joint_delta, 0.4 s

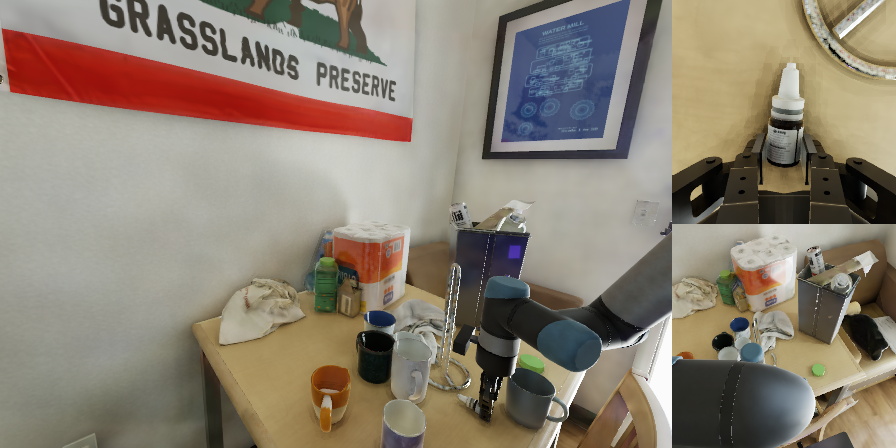R joints -204 -77 140 -153 -90 -38, 393 -29 22, -1 0 -100, 24 -97 0, 25. Camera 196 585 540, 76 -61 -20, -62 -78 4

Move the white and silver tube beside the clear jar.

R500485499514500500488
